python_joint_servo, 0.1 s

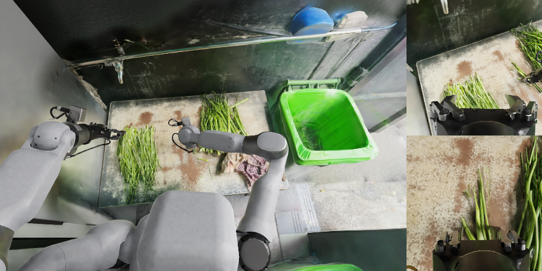R joints -150 -73 101 92 148 -22 58, 526 53 12, 34 11 -94, 29 -96 0, 49. L joints 47 66 -10 -119 -133 33 24, 412 326 337, 52 -16 -84, -26 -97 3, 88. Camera 54 -50 1112, 41 1 -91, 6 -100 1
right.servo_j([-2.618, -1.267, 1.762, 1.599, 2.577, -0.386, 1.019])
right.gripper.move(0.049)
left.servo_j([0.822, 1.157, -0.177, -2.072, -2.319, 0.577, 0.410])
left.gripper.move(0.088)

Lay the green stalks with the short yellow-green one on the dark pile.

right.servo_j([-2.622, -1.265, 1.761, 1.599, 2.578, -0.388, 1.017])
right.gripper.move(0.040)
